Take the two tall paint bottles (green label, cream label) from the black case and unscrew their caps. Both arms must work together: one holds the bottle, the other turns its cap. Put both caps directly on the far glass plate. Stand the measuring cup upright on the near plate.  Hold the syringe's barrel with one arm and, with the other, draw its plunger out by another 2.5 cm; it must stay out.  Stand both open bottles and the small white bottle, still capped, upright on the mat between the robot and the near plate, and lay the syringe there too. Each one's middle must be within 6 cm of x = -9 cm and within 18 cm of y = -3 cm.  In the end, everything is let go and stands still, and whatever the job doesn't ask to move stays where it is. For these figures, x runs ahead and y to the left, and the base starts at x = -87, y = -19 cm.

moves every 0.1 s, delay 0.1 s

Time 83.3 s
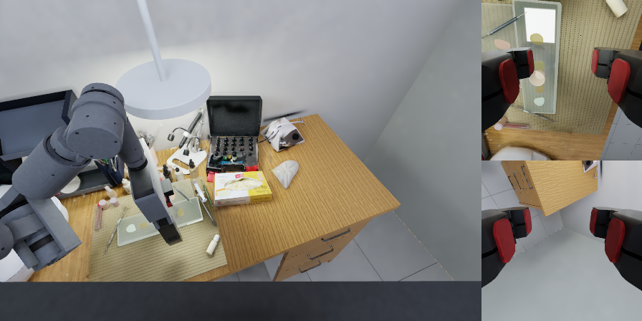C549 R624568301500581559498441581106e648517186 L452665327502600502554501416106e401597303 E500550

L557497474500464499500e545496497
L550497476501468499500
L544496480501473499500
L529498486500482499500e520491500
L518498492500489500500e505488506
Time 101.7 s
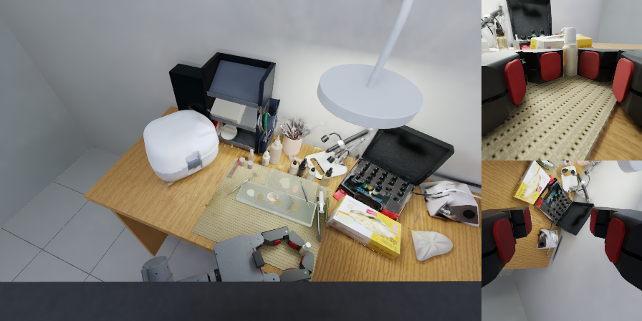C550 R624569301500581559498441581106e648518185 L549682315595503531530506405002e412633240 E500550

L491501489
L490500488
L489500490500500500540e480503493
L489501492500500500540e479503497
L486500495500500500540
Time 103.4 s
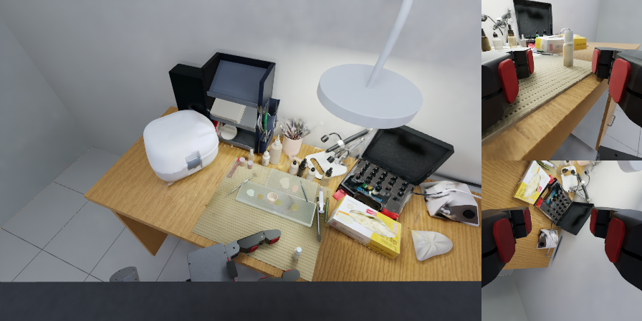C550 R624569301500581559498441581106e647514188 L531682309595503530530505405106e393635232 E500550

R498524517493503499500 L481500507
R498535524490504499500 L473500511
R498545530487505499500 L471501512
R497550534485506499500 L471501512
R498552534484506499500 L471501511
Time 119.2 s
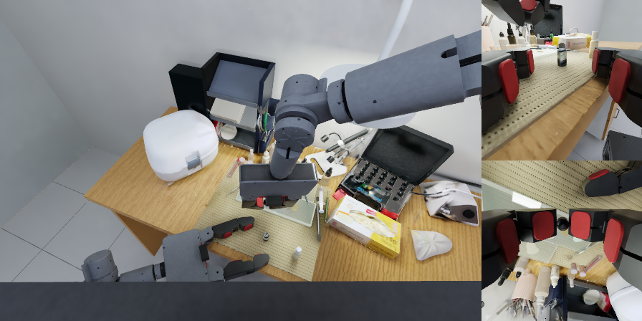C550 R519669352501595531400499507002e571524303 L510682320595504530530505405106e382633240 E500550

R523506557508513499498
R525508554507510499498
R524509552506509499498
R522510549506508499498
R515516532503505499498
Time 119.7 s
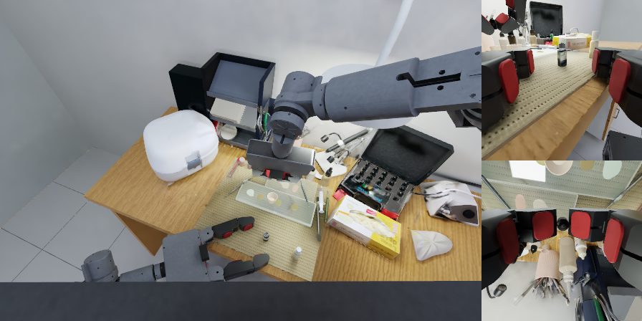C550 R532673382511590542404499528002e568533305 L510682320595504530530505405106e382633240 E500550

R508522516501502500498
R504520507
R501515503
R500508501
R499502499
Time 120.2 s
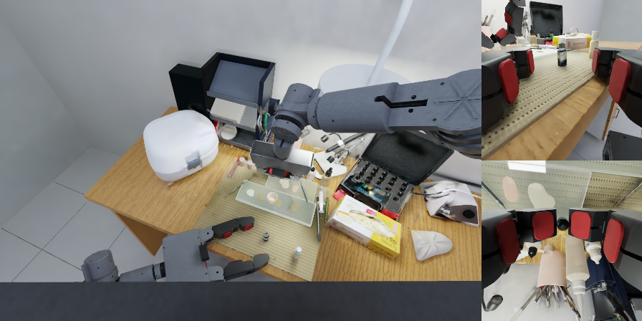C550 R535681387512590543404499530002e567542307 L510682320595504530530505405106e381633240 E500550

hold
hold
L494500499
L488500499
R500496500500500500540 L478500499
R500491499500500500540 L470500498
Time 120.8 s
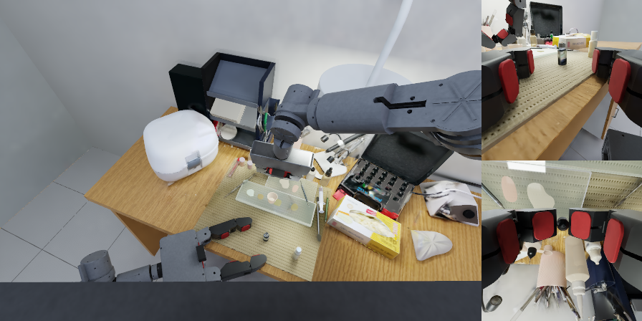C550 R535681386512590543404499529020e567541306 L506682319595504530529505405106e379632239 E500550

R500484498500500500540 L467499497
R499479497500500500540 L467499498
R499472497500500500540 L471500499
R498467495500500500526 L474500501
R503479492500498500512 L491499503
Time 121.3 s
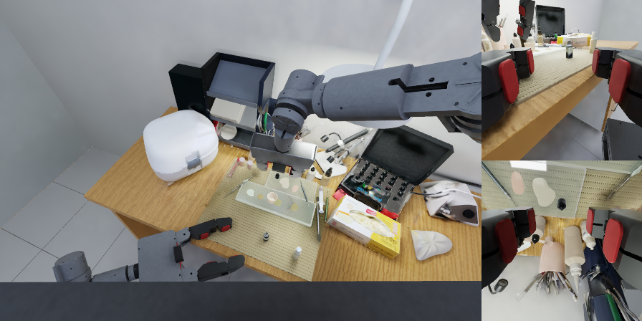C550 R534668384511589543404499528105e571531305 L489682319595504530530506405106e372630238 E500550

R508493490500496500500 L508499504
R519497480500491500500e531477502 L507500502
R527497470499486500500e542468500 L502499500
R534493463499482500500
R539493456498480500500
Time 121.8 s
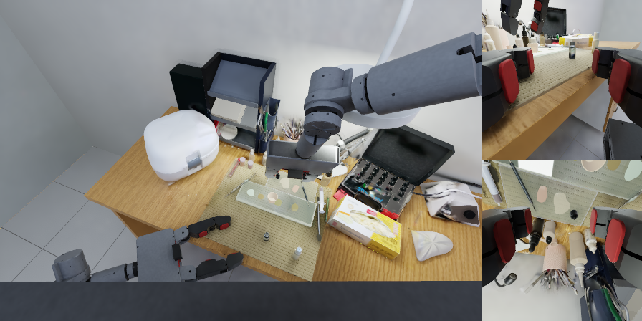C550 R547666368501590543400499504106e588517302 L490681321595503531530506405106e372630239 E500550

R543493456497484501500
R545493459496490502500
R547494462494504505500
R551495465491517507500
R551496471488530508500
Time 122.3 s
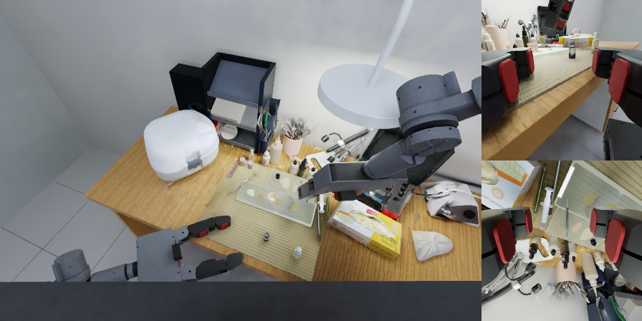C550 R569663348494594534400493503106e612506295 L490681321595503531530506405106e372630239 E500550

R549497476486540508500
R545498483486546509500
R541498488486548509500
R537499494487548508500
R535498499488548508500
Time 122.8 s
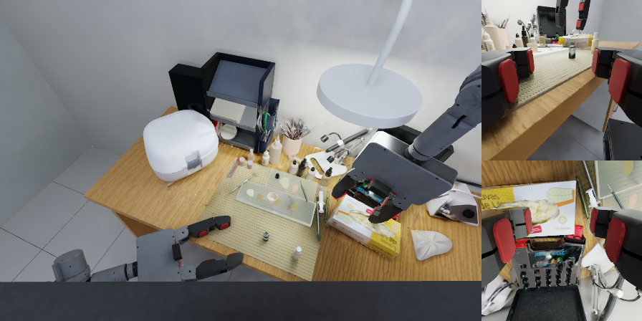C550 R594662342498599512438490578106e634510290 L490681321595503531530506405106e372630239 E500550

R532497508491549507500
R529497515493550506500
R523496528497549504500
R519495540499548501500
R514495544501543500500
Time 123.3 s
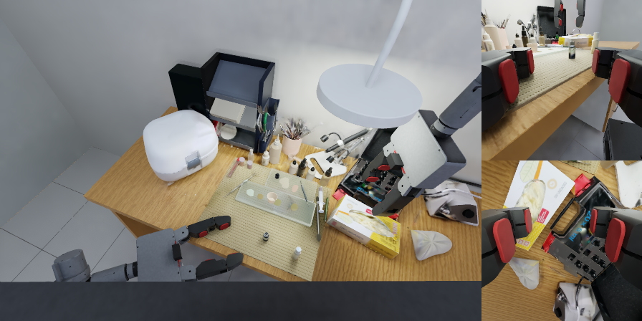C550 R609660355495600506527496596106e636515292 L490681321595503531530506405106e372630239 E500550

R510495542502539499500
R506496531501526499500e477503513
R503498518501515500500
R501499508501507500500
hold
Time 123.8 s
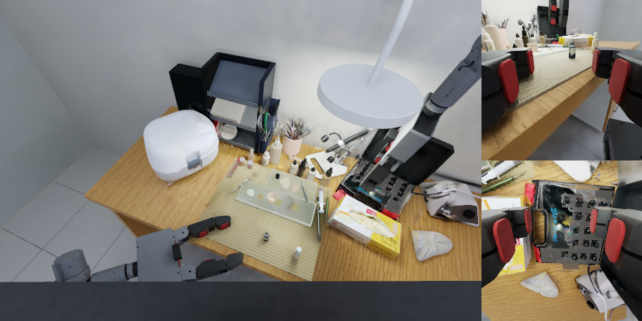C550 R612658369499600510565494576106e628518298 L490681321595503531530506405106e372630239 E500550

hold
hold
R500500499498513501479
R500501499497525501479
R500502499498526501505
R501503499498523501505
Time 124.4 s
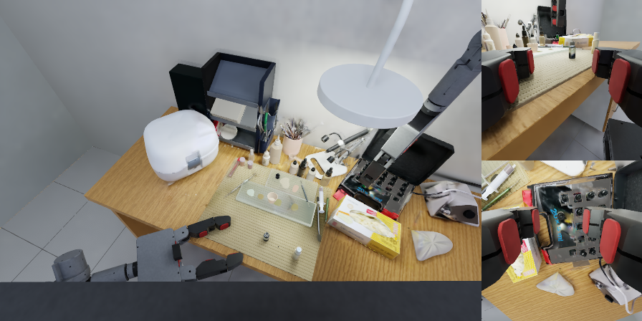C550 R612658369499600507583497555089e625519300 L490681321595503531530506405106e372630239 E500550

R502504499498524502500
R501505499498526502500
R501506499498523501500
R501507500498519501500
R500510500499511501489
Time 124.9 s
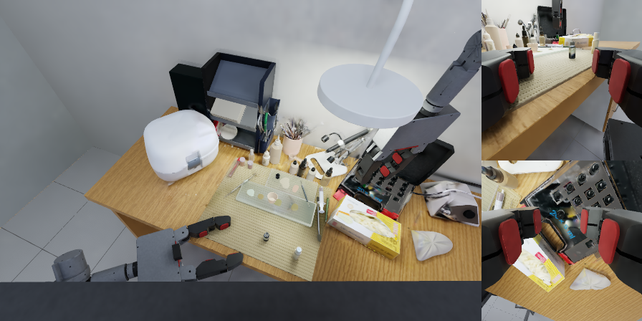C550 R614661369499600504599501515086e623522302 L490681321595503531530506405106e372630239 E500550

R500513499500505500489
R500515500500502500484
R500516501500501500487
R500514500500500500508
R500511500500500500489
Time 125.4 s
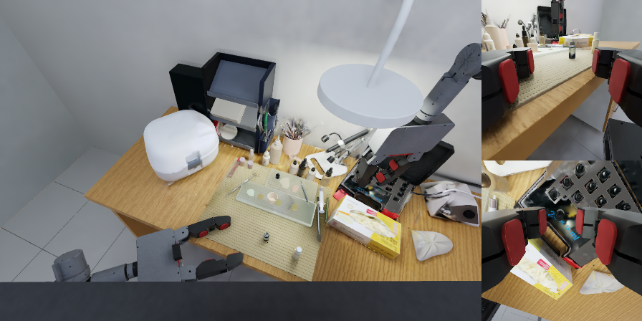C550 R614669368499600503599501510042e623526304 L490681321595503531530506405106e372630239 E500550

R500507500
R499504500500500500510
R500502500500500500460
R500501500500500500460
R500500500500500500485
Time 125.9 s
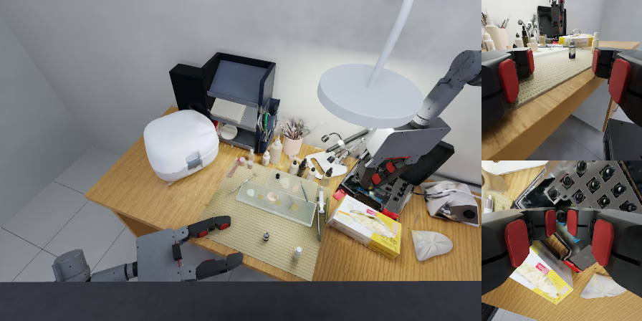C550 R614671368499600503599501510003e623527305 L490681321595503531530506405106e372630239 E500550

hold
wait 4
R500498500
R500497500
R500494500
R500491500
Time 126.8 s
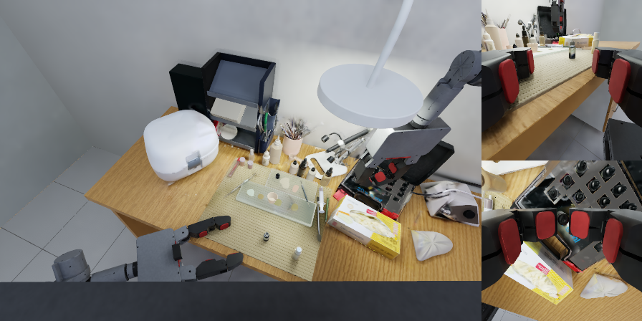C550 R614670368499600503599501510002e623526304 L490681321595503531530506405106e372630239 E500550

R500483500
R500476500
R500481501
R500488500
R500494500
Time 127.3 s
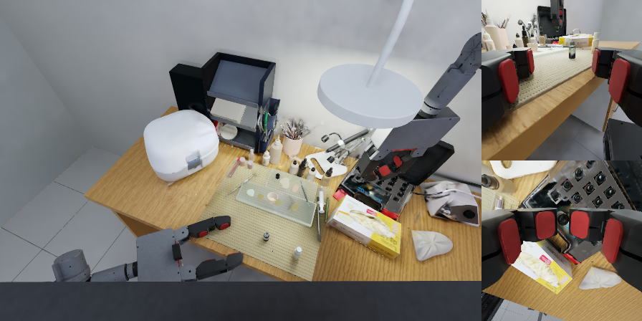C550 R614662368498600503599501510002e623522303 L490681321595503531530506405106e372630239 E500550

R500498500
hold
hold
R496500495501498500498
R491500490502496501498
R481501479506492502498
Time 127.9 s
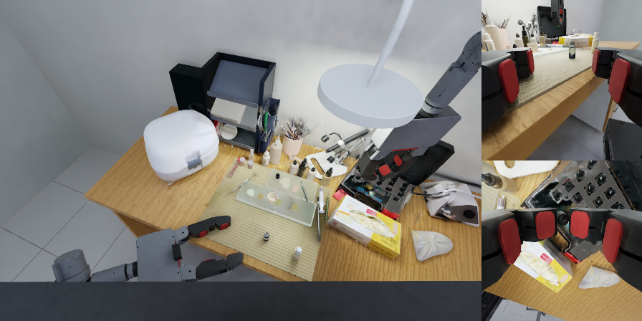C550 R611661366497600504599502514002e624518299 L490681321595503531530506405106e372630239 E500550

R473502469509488502498
R465500462510485503498
R459501458511483503498
R452501461510479502498
R448500466508476501498
